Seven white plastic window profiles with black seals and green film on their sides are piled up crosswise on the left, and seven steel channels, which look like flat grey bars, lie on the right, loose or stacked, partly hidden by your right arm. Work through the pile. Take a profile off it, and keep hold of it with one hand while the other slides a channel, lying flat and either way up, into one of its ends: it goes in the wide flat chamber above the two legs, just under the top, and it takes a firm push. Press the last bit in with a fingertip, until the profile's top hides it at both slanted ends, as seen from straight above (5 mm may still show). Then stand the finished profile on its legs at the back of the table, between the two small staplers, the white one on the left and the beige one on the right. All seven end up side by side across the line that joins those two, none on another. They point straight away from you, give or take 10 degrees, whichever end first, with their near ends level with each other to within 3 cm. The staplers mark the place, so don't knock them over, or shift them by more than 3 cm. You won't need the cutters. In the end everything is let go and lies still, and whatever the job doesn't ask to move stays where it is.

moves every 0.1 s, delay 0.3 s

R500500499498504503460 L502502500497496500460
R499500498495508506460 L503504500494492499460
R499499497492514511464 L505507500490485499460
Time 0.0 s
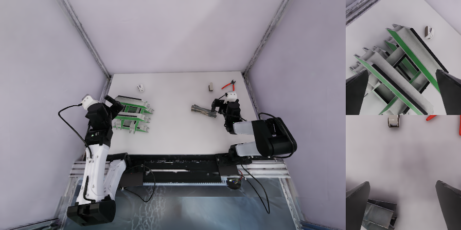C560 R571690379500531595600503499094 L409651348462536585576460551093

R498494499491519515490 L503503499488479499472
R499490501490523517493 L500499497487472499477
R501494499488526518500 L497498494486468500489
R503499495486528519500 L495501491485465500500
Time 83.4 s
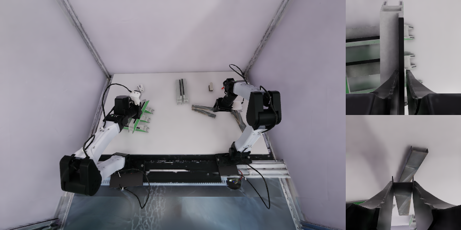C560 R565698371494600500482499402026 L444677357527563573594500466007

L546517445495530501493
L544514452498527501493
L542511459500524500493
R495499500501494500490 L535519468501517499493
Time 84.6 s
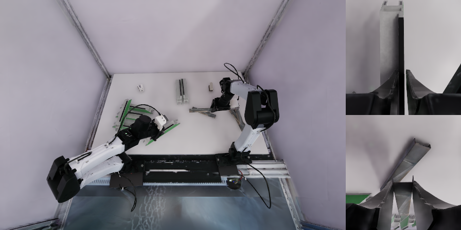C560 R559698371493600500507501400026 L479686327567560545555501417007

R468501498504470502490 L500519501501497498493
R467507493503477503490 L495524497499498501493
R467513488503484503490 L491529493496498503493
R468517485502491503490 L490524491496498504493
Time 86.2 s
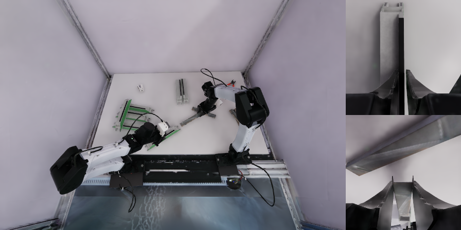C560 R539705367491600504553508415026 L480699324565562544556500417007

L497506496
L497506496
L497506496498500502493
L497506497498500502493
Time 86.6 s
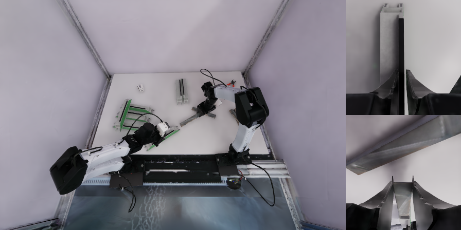C560 R538705367490599504553509415026 L479699324565562544556500417007

L497506497
L497506497
L497506497
L497506497
L497506497
L497506497
L497506497
L497506497
R496499498499500501490 L499503498499500501493
R492499496 L500501500500500500493
R489499495499499502490
R487499494
R487500494
R488500494499500500490
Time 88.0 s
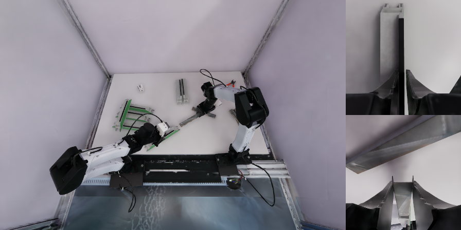C560 R537705366490599504553509416026 L479699324565562545557500418007

R488500494
R488500494
R491500496500501499490
R494501498501502498490
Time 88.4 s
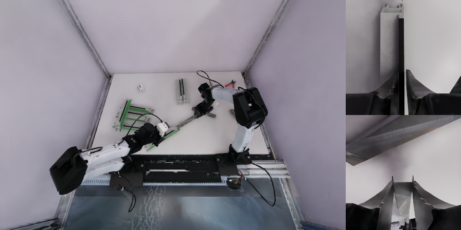C560 R533705364489599503555508417026 L479699324565562545557500418007

R498501500501502498490
R500501501501502497490
R501501501502500497490
R501501500502498497490
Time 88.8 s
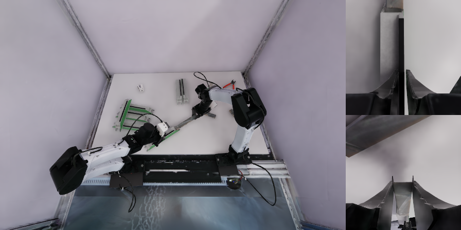C560 R530705362489599502556508417026 L479699324565561545557500418007

R501501501502499496490
R501502501502499496490
R501502501502499496490
R501501501502499496490
R501501501502500497490
R501501501502500497490
hold
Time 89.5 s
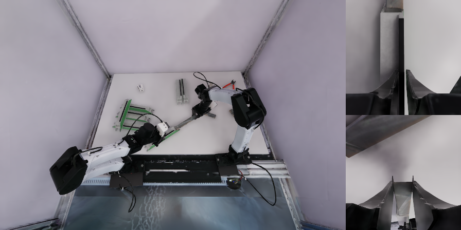C560 R530705362490599503556508418026 L479699324565561545557500418007

hold
hold
hold
R502499500499500501490
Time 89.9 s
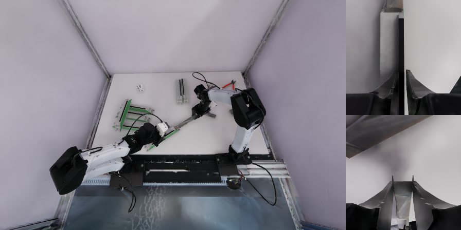C560 R530705362492600504556508418026 L479699324565561545557500418007

R502499501498500503490
R503499501498500503490
R504498502498500504490
R502499501498501503490
R501499501498503503490
R501499501498504503490
R501499501498503503490
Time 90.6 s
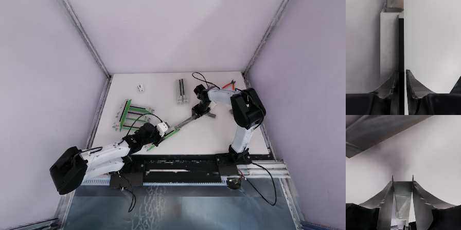C560 R530705362493600504557508418026 L479699324565561545557500418007

R501499501498503503490
R501499501498503503490
R501499501498503503490
R501499501498503503490
R501499501498503502490
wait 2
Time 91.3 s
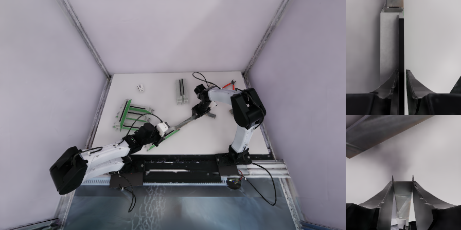C560 R530705362492600504556508418026 L479699324565561545557500418007

hold
hold
R497500500
R495500499500501501490
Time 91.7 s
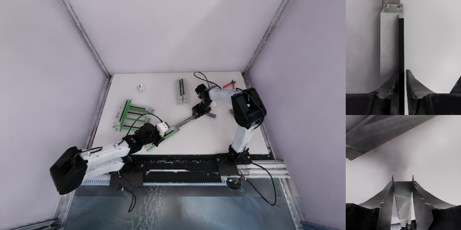C560 R530705363490599503554508416026 L479699324565561545557500418007

R494500499501500500490
R495501498
R496501498501499498490
R496501497501499498490
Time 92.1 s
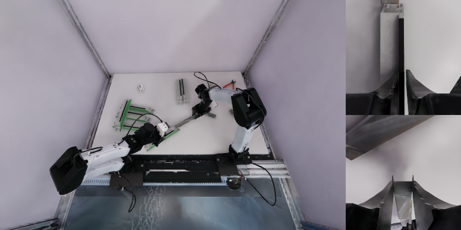C560 R530705363490599503553508416026 L479699324565561545557500418007

R496502496501496497490
R497501496502494497490
R498502497502495497490
R499502499502496496490
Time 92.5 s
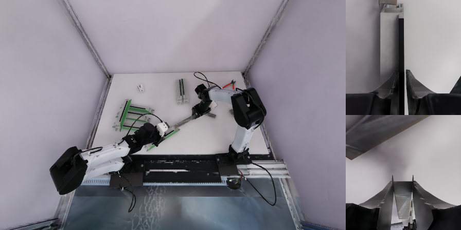C560 R530705363490599503552508415026 L479699324565561545557500418007

R500502499502497497490
R500502499502497497490
R499501499502497497490
R499501498501497497490
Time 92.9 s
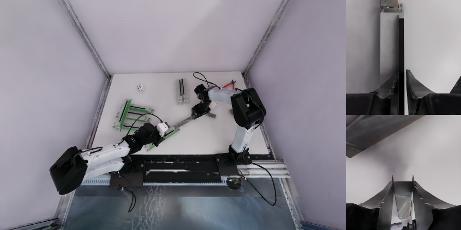C560 R529705362490599503553508416026 L479699324565561545557500418007

hold
hold
R501500502
hold
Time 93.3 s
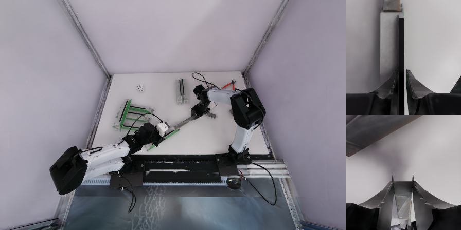C560 R529705362492600504555508417026 L479699324565561545557500418007

hold
hold
hold
hold
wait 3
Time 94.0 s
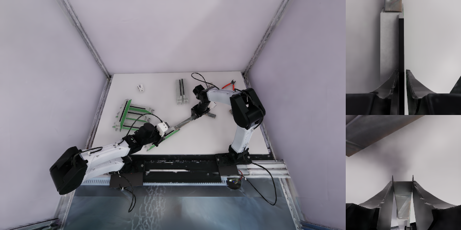C560 R529706362493600505556508417026 L479699324565561545557500418007

hold
R499499499499501499490
R497499498499501498490
R495498498498502496490
R494499496497502495490
R493499495497502495490
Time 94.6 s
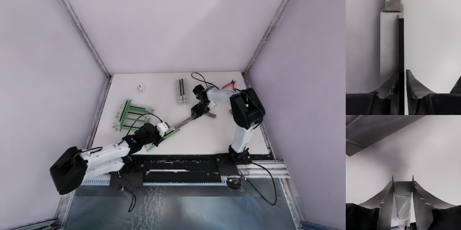C560 R529705362494600505556507418026 L479699324565561545557500418007

R494499493497503495490
R491499491497503496490
R486500488497503496490
R477500483497503498490
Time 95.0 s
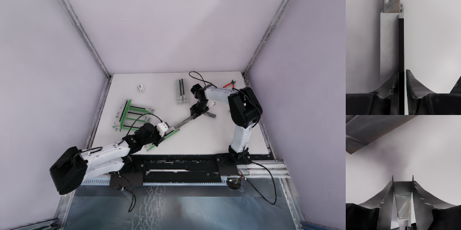C560 R528704362498600502557503418026 L479699324565561545557500418007

R473500480498503499490
R470500478499504499490
R469500477499504500490
R470500478499504500490
